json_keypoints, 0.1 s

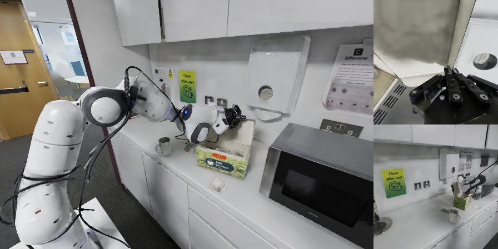R 803 -227 259, 90 -33 -29, 33 6 94, 3. Camera 54 -540 587, 65 63 -42, 68 -73 -3
{"arm": {"points": [695.2, -187.6, 294.4, 799.1, -227.6, 248.0, 806.9, -226.1, 270.1]}}

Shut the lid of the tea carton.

{"arm": {"points": [688.3, -186.3, 290.8, 792.2, -225.6, 244.5, 799.1, -224.4, 263.2]}}
